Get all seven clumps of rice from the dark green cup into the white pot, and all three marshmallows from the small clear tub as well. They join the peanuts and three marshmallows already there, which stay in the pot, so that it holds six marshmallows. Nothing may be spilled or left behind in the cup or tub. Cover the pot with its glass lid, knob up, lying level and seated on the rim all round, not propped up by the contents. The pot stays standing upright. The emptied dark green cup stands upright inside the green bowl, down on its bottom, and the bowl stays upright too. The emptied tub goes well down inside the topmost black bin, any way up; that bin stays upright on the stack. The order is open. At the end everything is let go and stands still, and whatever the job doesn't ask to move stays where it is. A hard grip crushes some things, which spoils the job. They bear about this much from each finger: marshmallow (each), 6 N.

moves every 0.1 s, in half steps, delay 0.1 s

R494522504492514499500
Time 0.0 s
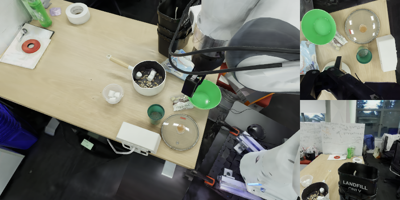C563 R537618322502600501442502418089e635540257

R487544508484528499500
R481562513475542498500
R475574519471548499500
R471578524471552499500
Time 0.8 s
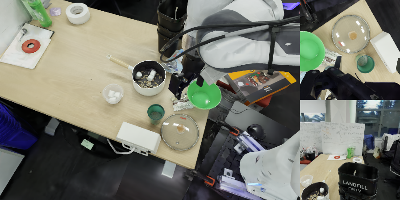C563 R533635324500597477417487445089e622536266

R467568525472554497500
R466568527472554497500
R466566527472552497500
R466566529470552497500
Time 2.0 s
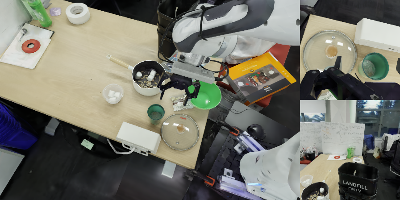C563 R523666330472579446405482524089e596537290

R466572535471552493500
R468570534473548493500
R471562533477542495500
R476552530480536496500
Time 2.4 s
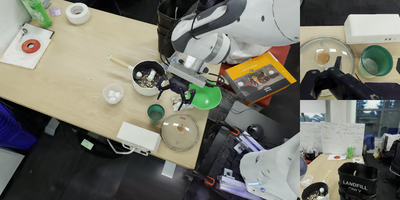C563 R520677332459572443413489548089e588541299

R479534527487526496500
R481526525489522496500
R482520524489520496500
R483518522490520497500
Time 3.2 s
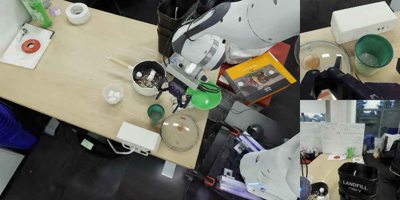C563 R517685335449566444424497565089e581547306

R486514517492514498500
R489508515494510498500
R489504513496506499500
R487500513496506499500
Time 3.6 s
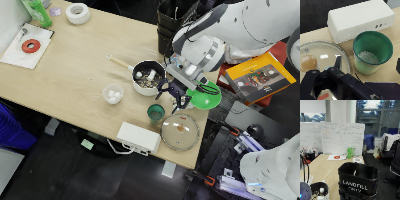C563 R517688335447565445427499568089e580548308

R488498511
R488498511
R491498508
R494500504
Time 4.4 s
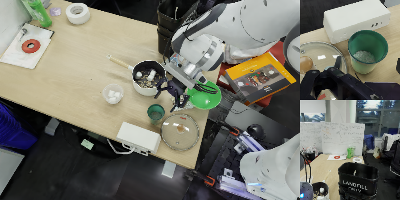C563 R515688337446565446429500570089e580549309

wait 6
R482514484
R464532469
R457540463
R463550465
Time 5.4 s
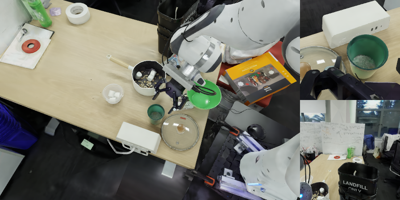C563 R512688334445563445430501571089e579549309

R471552474507496498500
R478546483509496499500
R484540491509496499500
R490532497509498499500
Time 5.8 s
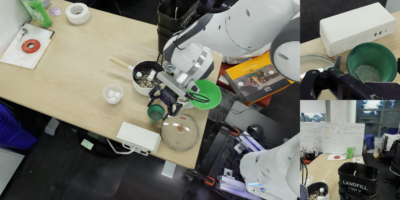C563 R507693329445562443429503571089e575552310

R494528500511498499500
R497524501511498499500
R499520502511496499500
R501518503509496497500
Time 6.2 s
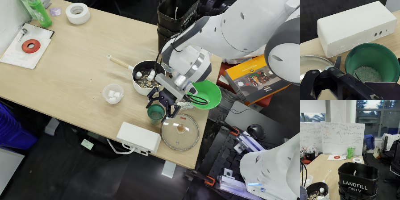C563 R506695328445561444430503571089e573553310

R501516503509496497500
R503518503509496497460
R503518503509496497460
R504514501509496499460
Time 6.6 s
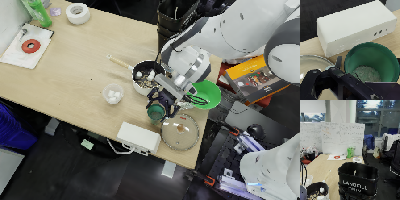C563 R506695328445563444430502571082e573553310

R502510501506498500460
R506510502504498499460
R508510501503500499460
R508510501503500499460
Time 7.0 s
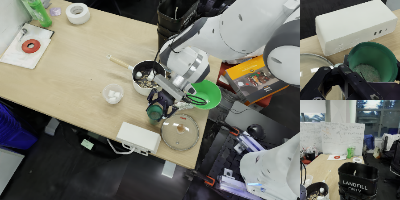C563 R505696328446563445429501570067e573553310

R508510501503500499460
R508510501
R508510501
R508510501
R508510501
R508464501
R508420502
R510386522506500496490
R513360538507500492490
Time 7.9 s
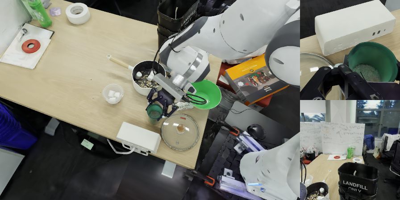C563 R505693330446564445428499570067e574552308

R518354556511500487490
R521360566511500485490
R520390574512500481490
R519418578513500479490
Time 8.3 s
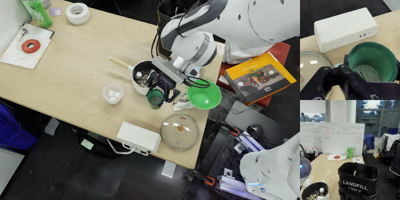C563 R506677340450571451427497569066e582545302

R517444573512500481490
R515464578514500477490
R515474585516500476490
R514480587516500476490
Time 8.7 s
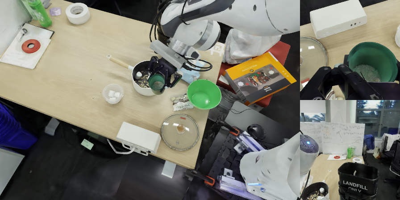C563 R508669352457580457426496567066e585543300

R512490592519500475490
R512498599521500473490
R512504599522500471490
R512508600522500469490
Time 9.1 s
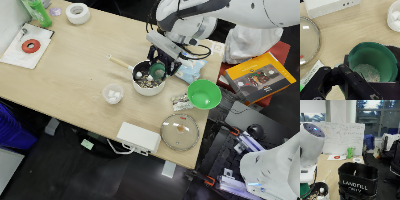C563 R509667365466588467425496566066e583544302

R511510602524500470490
R511508596522502471490
R511508590524502472490
R512508580524502472490
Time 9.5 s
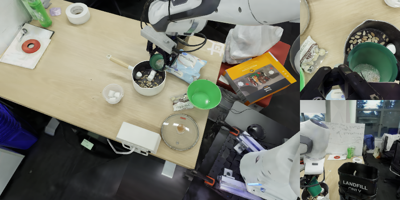C563 R510669379478595478423497563066e579547304

R511506571523504474490
R511504552515504480490
R511502544515504480490
R514502540517506480490
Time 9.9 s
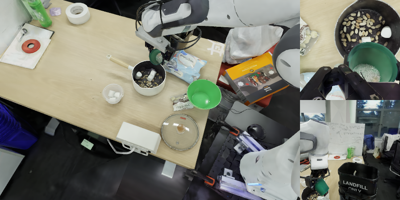C563 R510671387488599489422498562066e574550305

R517500539517506480490
R514500534516506482490
R515500532514506483490
R515502526519506479490
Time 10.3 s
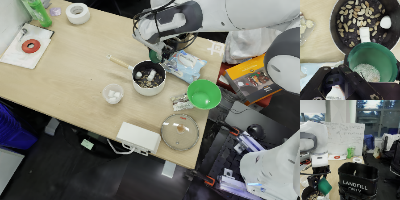C563 R510673391496600497421498561066e571551305

R517506520525506474490
R514506515524506476490
R512504508518508483490
R517502506509508490490
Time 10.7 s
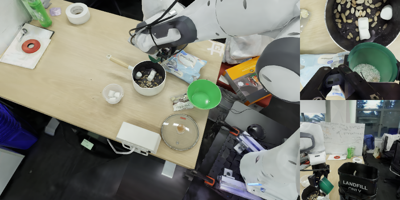C563 R509674393505600508421499561066e568552303

R525496508504508493490
R530494510504508495490
R529492509501508496490
R525492506501506496490
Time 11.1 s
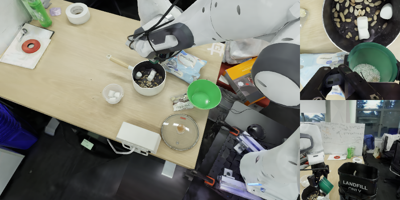C563 R509675393507599510421499561066e567553302

R520492502
R516494497
R510494495
R507494492
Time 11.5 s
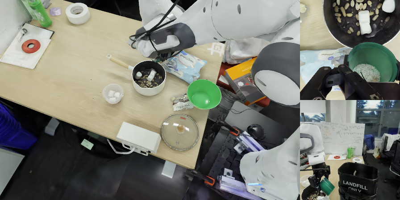C563 R511675395509599512422500563066e567553302

R504492493
R502494494
R501496496
hold
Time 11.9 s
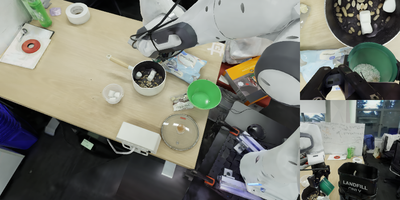C563 R512674394509599511423500563066e568552302

hold
hold
hold
hold
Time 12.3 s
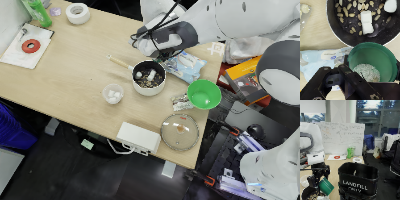C563 R512674394509599511423500564066e568552302

hold
hold
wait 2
R497508501512500489490
R496518501525500481490
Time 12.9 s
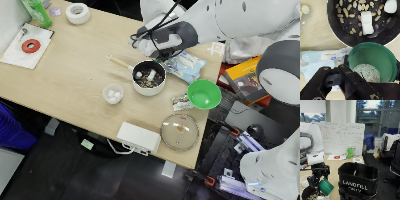C563 R512674394510599511423500563066e568552302

R493526496534502473490
R487534494538502472490
R484538497543500472490
R486536504542500474490
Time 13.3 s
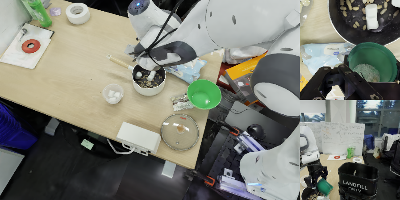C563 R513676392523594524423503563066e564553298

R487532508542500474490
R488526511541498476490
R487520513540498475490
R486512512540498475490
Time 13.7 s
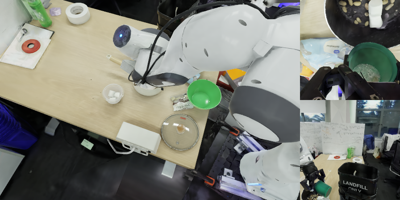C563 R512680390536584540423502564066e555558292

R486504512538500474490
R484498512538500474490
R479492512538500474490
R479488512538498474490
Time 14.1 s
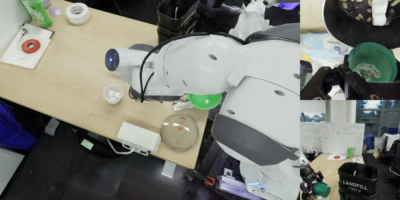C563 R512682389546572552423502564066e548564285

R477488512538498474490
R478488510537498476490
R476488509537498476490
R476486509538496474490
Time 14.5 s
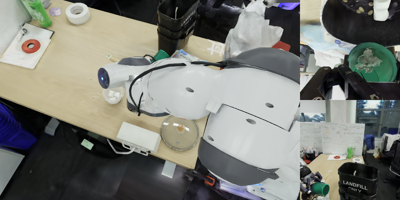C563 R512681389554558562424502565066e542571279

R474486508538496474490
R474486508538496474490
R474490508529496482490
R475490511520496490490
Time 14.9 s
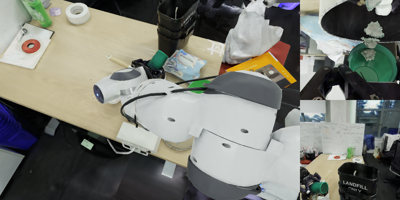C563 R511680388560541569424502565066e537579274

R479490512514496494490
R483488513509496497490
R484488510507496498490
R483490507507496498490
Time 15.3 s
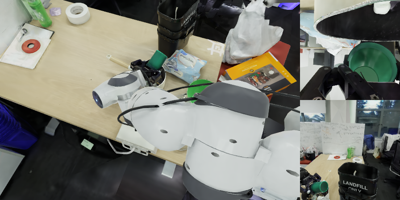C563 R510680389561536571424501564066e535583273

R486494504504498499490
R489498501
R496502499
hold
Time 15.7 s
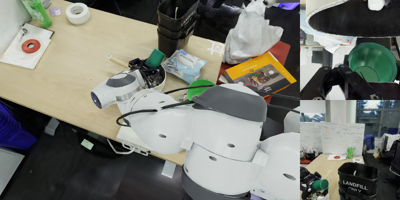C563 R508679389560534573423500563066e535584272

hold
hold
hold
hold
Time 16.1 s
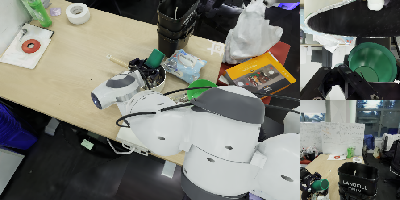C563 R508679390560533573423500563066e535585271

hold
hold
hold
hold
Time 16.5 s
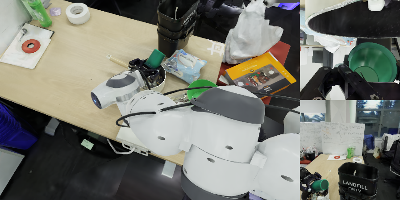C563 R508679389560534573423500564066e535585272

R508498501486500510490
R515496500474500521490
R523494501461498530490
R530494499450496537490
R538492493447496540490
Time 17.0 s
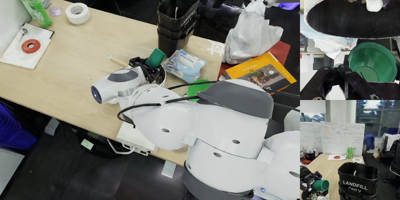C563 R509679390558543569424499565066e537580274

R540492486446496544490
R540494473445498545490
R539494462447498546490
R541492450451500547490
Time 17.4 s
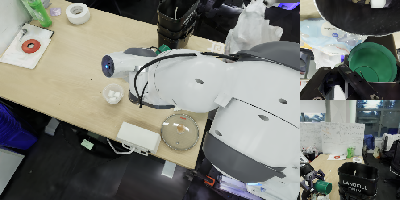C563 R515677393549567557425499566066e547565281

R544486443454500550490
R548482436458502552490
R552478431460504552490
R553474427462504553490
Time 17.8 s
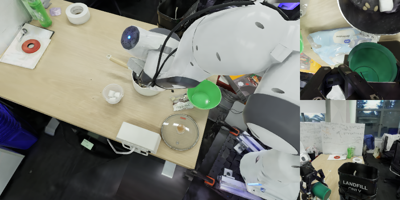C563 R522674389535585540429496570066e562552287

R551472426463506555490
R551470426463506555490
R550468428465506556490
R549468432468506555490
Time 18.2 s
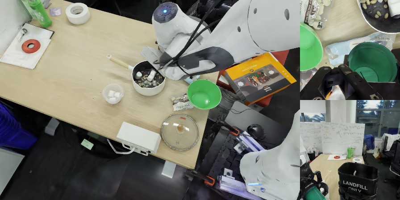C563 R531671382516596522436494577066e580542290

R549470434470506555490
R548478436472506554490
R549484438473508552490
R553492441475508551490
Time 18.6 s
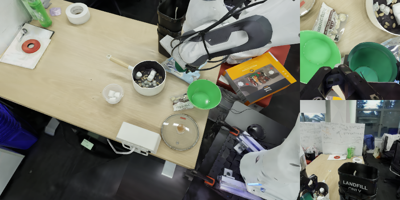C563 R538668375493600504443493582066e596537291

R556500444475510551490
R558506445473510550490
R558508445473510550490
R556508444472510548490
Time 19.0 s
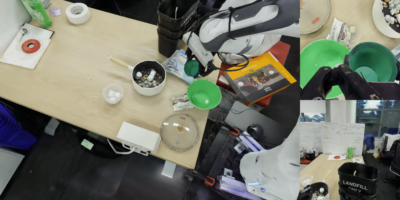C563 R547669369469594491451492587066e608536290

R555508446472512548490
R553518448473512546490
R554530450473512546490
R552552456476510541490
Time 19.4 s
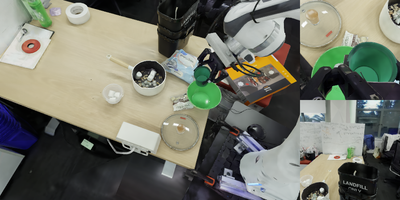C563 R554670362445581479459495591066e612536291

R553576465479510533490
R546576481487504513490
R543592491492500498490
R530594497494498492490
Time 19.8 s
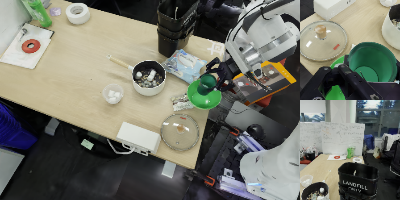C563 R559674356427564476466496594066e598539297

R522586497494498494490
R523580495494498494490
R525568495495498496490
R521556499495498496490
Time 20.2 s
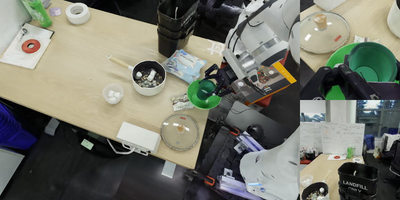C563 R560684355427564475465498594066e583546305

R519546500
R517538499
R515536499
R514530496
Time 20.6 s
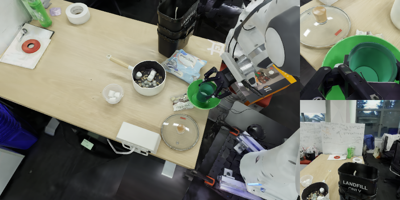C563 R561689356427564474465499594066e578550310

R514530496
R514530496
R514526496
R514522494
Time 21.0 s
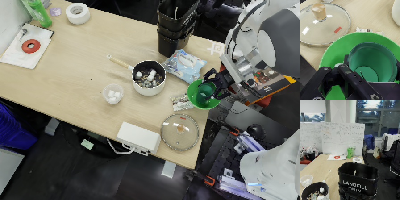C563 R561692356428564473464499593066e576552312

R514518494
R514514496499502497520
R514514496499502497520
R514512494499502497520
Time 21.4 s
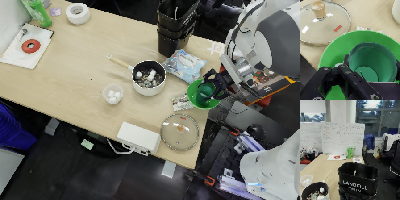C563 R561693356428564473465499593069e575553312

R514512494499500497514
R510510495499500497505
R506506496
R503504497
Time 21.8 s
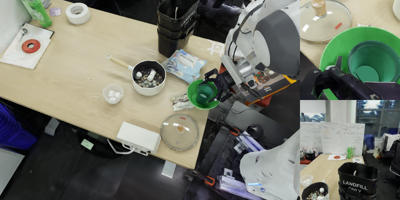C563 R563694356428564474465500594086e575554313

hold
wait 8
R510454503
R518408508
R501370511
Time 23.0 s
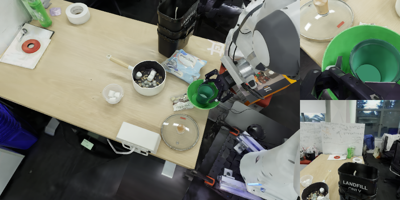C563 R564693355429565472463500593086e577552312

R474348510501506504500
R432370497499508510493
R403402481498508514493
R397436469498508514494
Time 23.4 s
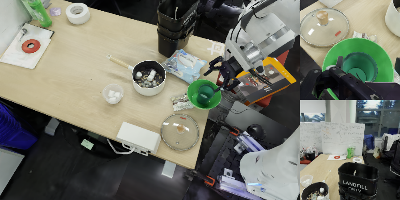C563 R563676360430567473462498593082e590542302

R398468465496506511492
R397486467497504510492
R393496474497506510493
R416504479496506507500
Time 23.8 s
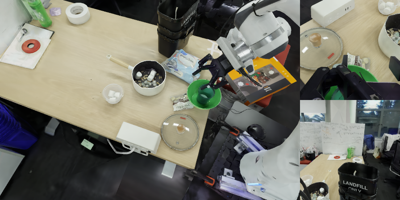C563 R549670357426562474463494593070e598538296

R419508484498504506492
R418510488498504506492
R408512491500504506493
R424512494503502505500
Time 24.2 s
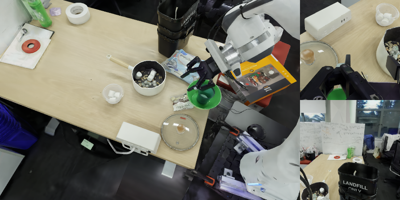C563 R536670355423559474464493593062e594539295

R419516497503502505491
R414516500504502506491
R406514499504502508493
R423514498
